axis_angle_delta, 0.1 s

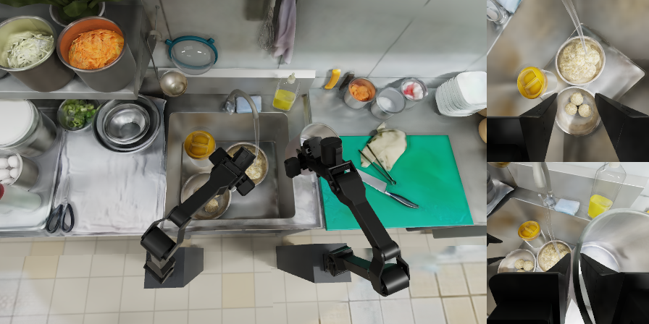R 372 -168 520, 64 32 -70, 41 -91 -4, 8. L 346 57 393, 41 -9 -91, -71 -66 -25, 47. Camera 57 77 1403, 30 -6 -95, -2 -100 5

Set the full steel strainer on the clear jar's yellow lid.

right position: 1.6 -3.8 0.4; rotation: -0.26 -0.07 -0.96 5.5; gripper: 0.0
left position: 0.1 -3.8 -4.7; rotation: 0.49 0.46 -0.74 7.2; gripper: 4.6
